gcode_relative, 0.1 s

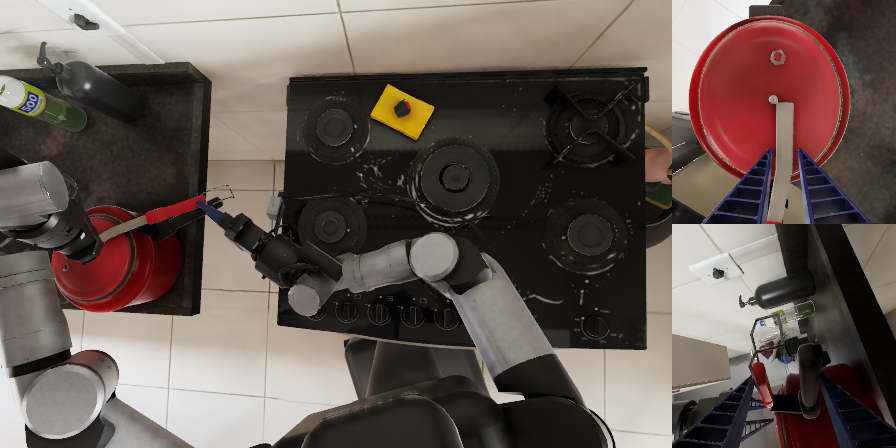R 486 244 113, 82 57 0, -15 22 -96, 66. L 483 436 199, -6 37 -93, 97 26 4, 28. Camera 280 -100 896, 11 12 -99, -31 -94 -15

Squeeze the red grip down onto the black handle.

T1 G91 G1 X0.0 Y0.0 Z-0.5 A0.0 B0.0 C0.0 S57.0
T2 G91 G1 X0.5 Y-4.4 Z3.0 A0.0 B-0.1 C0.0 S28.1
